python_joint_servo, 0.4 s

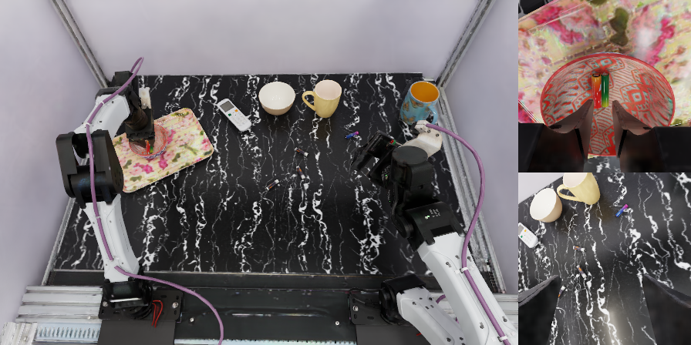R joints 15 46 43 -22 16 33, 291 -254 237, 92 -3 -40, -20 -89 -40, 86. L joints 6 126 103 -48 -1 0, 465 362 50, 31 5 -95, 12 -99 -1, 22. Camera -160 -26 952, 50 5 -87, 3 -100 -4
right.servo_j([0.263, 0.809, 0.758, -0.385, 0.273, 0.577])
right.gripper.move(0.086)
left.servo_j([0.108, 2.205, 1.789, -0.835, -0.016, -0.008])
left.gripper.move(0.022)

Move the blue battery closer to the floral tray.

right.servo_j([0.162, 1.357, 1.265, -0.629, 0.243, 0.777])
left.servo_j([0.110, 2.147, 2.041, -1.125, -0.008, 0.000])
